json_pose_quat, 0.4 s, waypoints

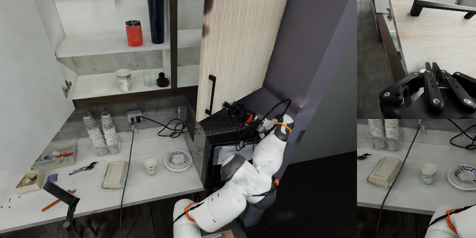R 483 -333 643, 41 81 42, -17 -38 91, 10. Camera -355 110 1235, 78 -16 -60, -21 -98 0
{"arm": {"position": [0.483, -0.333, 0.643], "rotation": [0.186, 0.128, 0.524, 0.821], "gripper": 0.010}}

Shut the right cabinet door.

{"arm": {"position": [0.541, -0.303, 0.631], "rotation": [0.172, 0.166, 0.547, 0.802]}}
